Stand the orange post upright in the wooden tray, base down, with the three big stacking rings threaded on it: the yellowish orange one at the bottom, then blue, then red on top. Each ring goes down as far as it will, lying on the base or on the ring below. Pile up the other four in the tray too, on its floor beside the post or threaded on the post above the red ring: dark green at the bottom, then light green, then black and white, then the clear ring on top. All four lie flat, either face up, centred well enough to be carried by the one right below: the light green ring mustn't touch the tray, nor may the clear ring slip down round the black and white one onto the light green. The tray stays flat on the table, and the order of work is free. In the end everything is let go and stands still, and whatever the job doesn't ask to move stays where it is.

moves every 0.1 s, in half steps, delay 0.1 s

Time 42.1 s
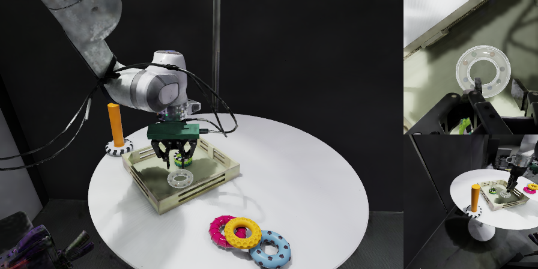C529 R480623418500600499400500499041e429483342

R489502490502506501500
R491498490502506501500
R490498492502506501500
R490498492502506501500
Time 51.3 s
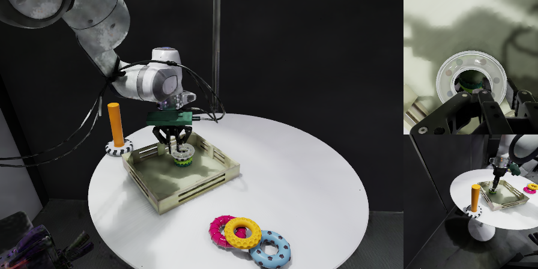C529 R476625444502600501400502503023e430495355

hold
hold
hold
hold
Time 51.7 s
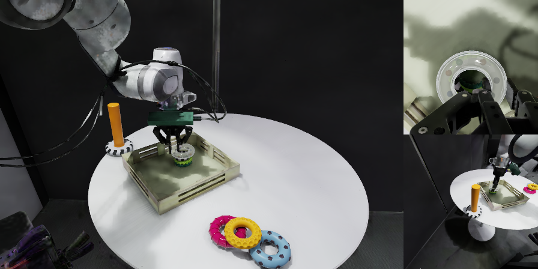C529 R476625444501600501400501502023e431495355

hold
hold
hold
R501500498500500500514
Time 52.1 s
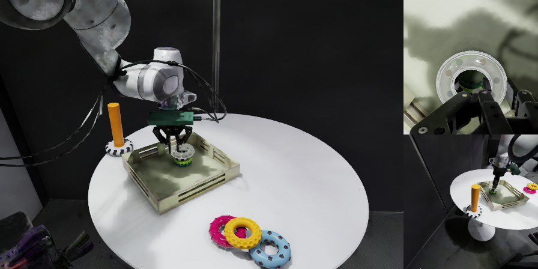C529 R476625444500600501400500502023e431495355

hold
R501500498500500500507
hold
R500500500500500500506
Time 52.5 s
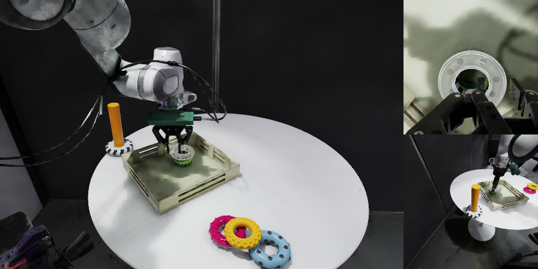C529 R476625444500600500400500502032e431495355

R500500500500500500512
R500480500500500500510
R500460500
R490418503500502500523
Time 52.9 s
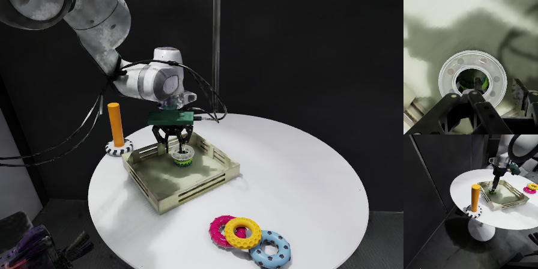C529 R476625444500600501400500502042e430495355

R478382503500504500523
R448358510500508500521
R423350514500510500512
R404356514498514499500
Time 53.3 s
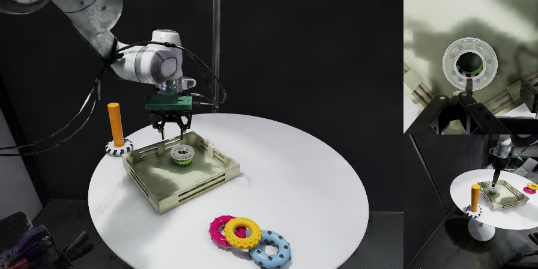C529 R474611447500600501400500503063e427490352

R394366512498518499500
R384386511496522499500
R378402511498522499500
R384432511499522497500
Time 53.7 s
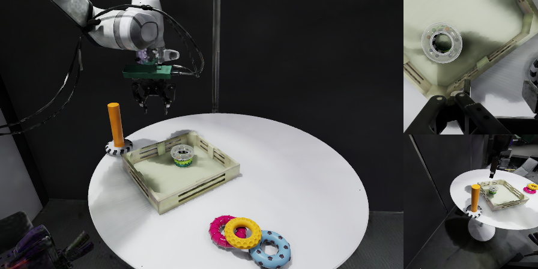C529 R459591453499600501400499509065e418481350

R392458507499520497500
R401476506497518497500
R429488497497516497500
R432490500499516497500
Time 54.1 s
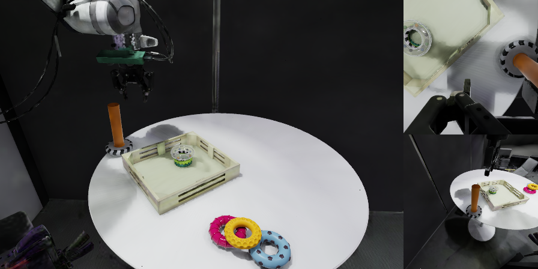C529 R443583458499600501401499515065e411477349

R429488503499516497500
R420486506499516497500
R432486502499514497500
R435486503499514497500
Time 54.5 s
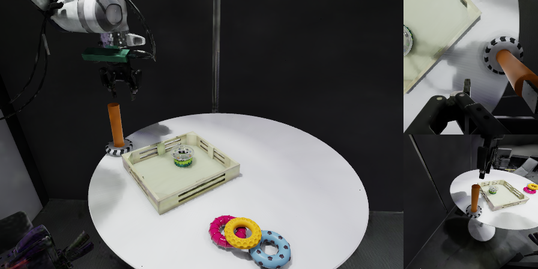C529 R432583462498600501402498519065e408477350

R445486500499514497500
R451488500499512497500
R455488502499512497500
R464488500499512497500
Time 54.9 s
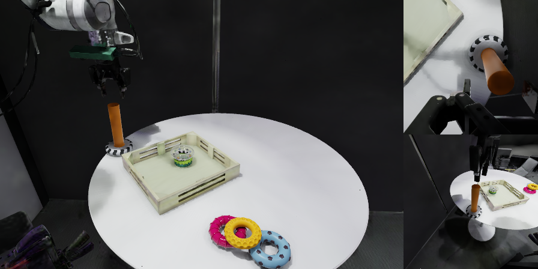C529 R423582464498600501402498522065e405477351

R470488500499510496500
R482488498499510496500
R489494496499508496500
R494502494499508496500
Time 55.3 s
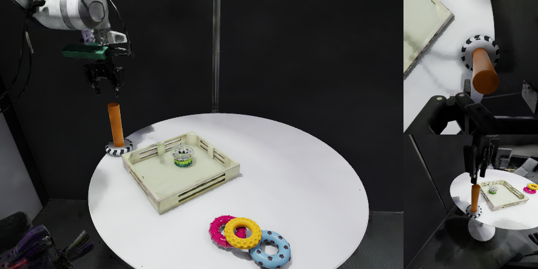C529 R418581465498600500403498524065e404477352

R496506494499508496500
R496512494499508496500
R493516496499506496500
R496516494499506496500
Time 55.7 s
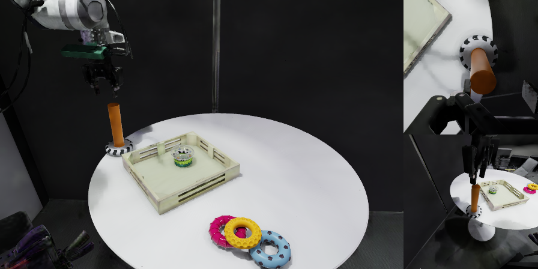C529 R417581465498600500403498525065e404477352

R499514496499506496500
R501510496499506496500
R504508495501506496500
R503506497501506496500
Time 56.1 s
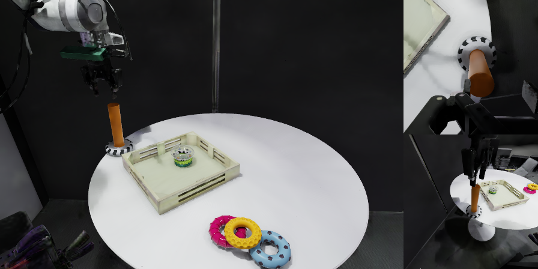C529 R417583465498600500403498525065e404477352

R503506497501506496500
R503504497501506496500
R503504497
hold
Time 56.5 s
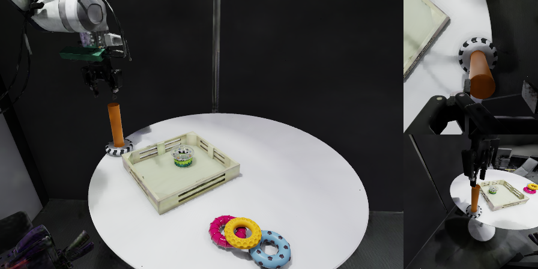C529 R417583464498600499404499527065e404477352

hold
hold
R503496499
R503496499
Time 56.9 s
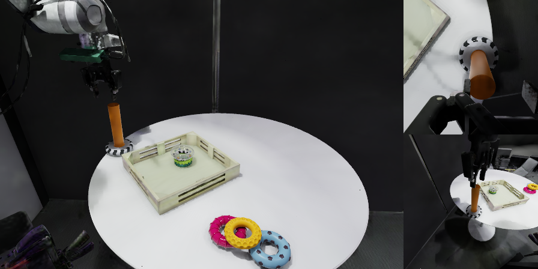C529 R417584465499600500404499528065e404477352

R503496499
R501496498
R501496498
hold
hold
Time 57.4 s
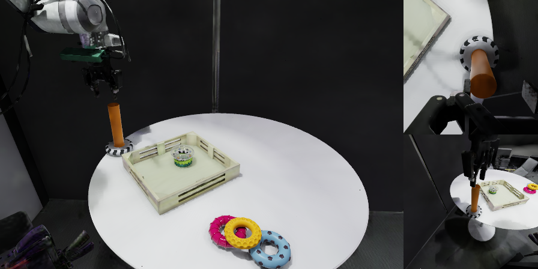C529 R417583465499600500404499528065e404477352

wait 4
R511512506
R521522513
R524536517
R524550521
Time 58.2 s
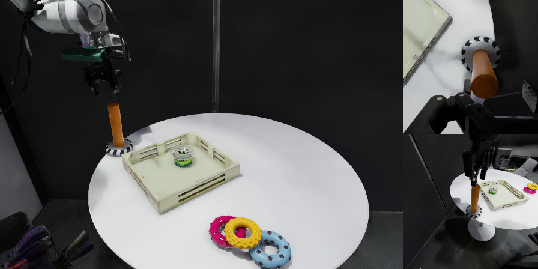C529 R418584464500600500404500528065e404477352

R518556523
R511558523
R507548522
R506536519
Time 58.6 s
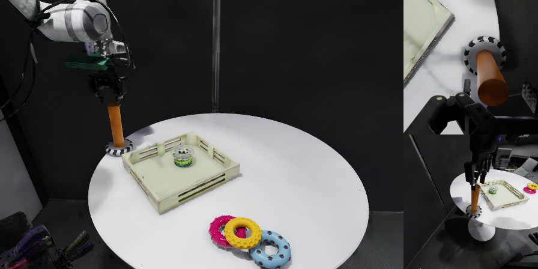C529 R420590465500600500404500528065e406479354

R506528519
R507522517
R505518516
R505516516
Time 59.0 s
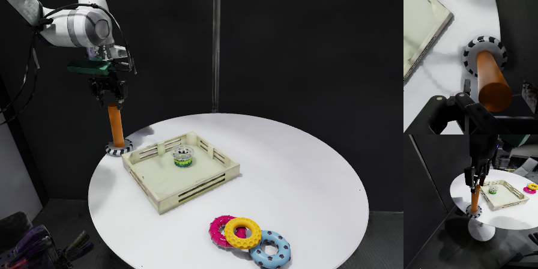C529 R420593465499600500404499528065e407480355

R505514516
R505514516
R505514516
R505512516
R504508514
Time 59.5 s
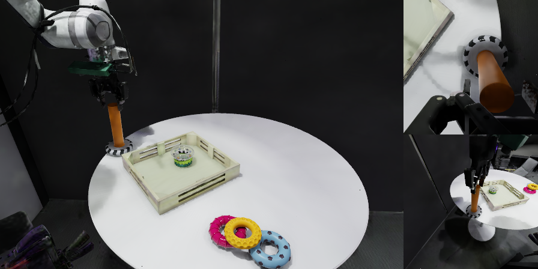C529 R421594465499600500404499528065e407481356

R500502513
R499500508500498500460
R499498502498498499460
R501498498498498499460
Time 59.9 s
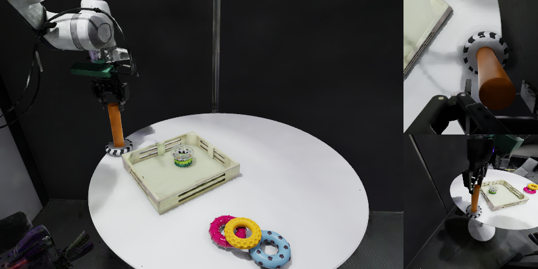C529 R421595467499600501404499528058e407482357

R502498494498500499460
R500480494498500499460
R500464494498500499461
R511430480498504499461
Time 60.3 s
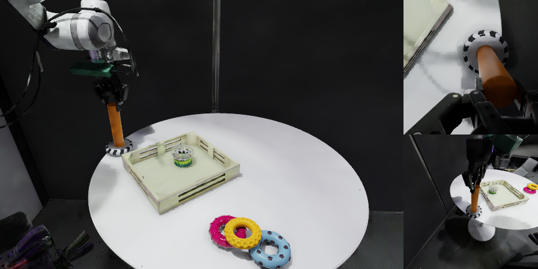C529 R421595468500600501404500528039e407482357

R522402465498510499461
R545388437497520501490
R564388412499530502490
R574396394499538504490
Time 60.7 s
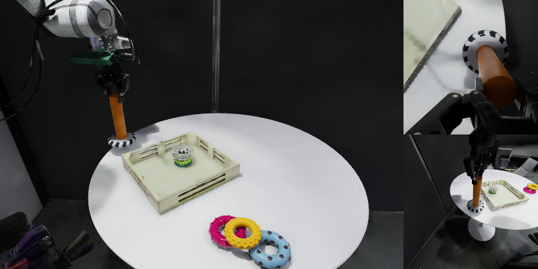C529 R426584466501600501405501531039e406479354

R577408380499542504490
R566432381499540504490
R553450387499536504490
R544464397499534504490
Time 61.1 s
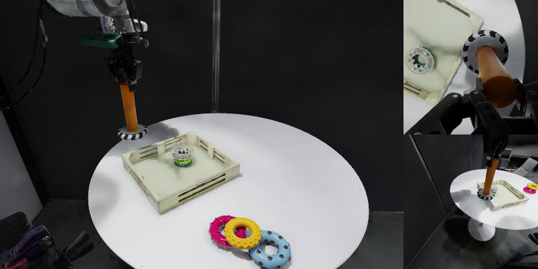C529 R441571454502600501412501547039e405472344

R541478400499534504490
R542488402499532504490
R542492402499532504490
R543504405501532504490
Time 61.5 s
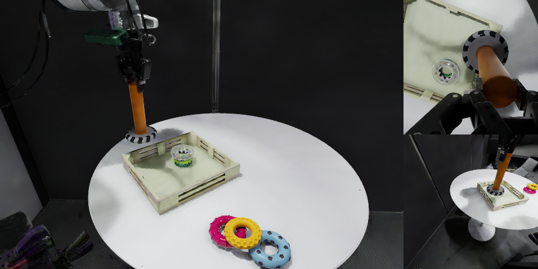C529 R451568443502600500419502559039e404468337

R544512409502534505490
R542520413503532503490
R542532421504532501490
R539540424506532502490
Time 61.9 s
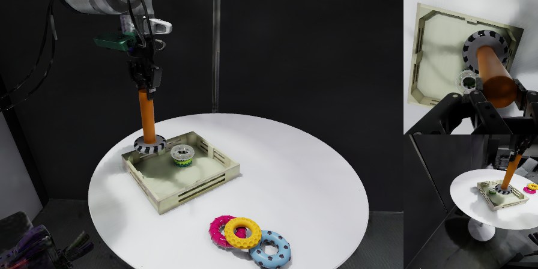C529 R461571431501600498427502569039e404467333

R535546429506532502490
R535548429506532502490
R536550432506534502490
R534548438506532502490
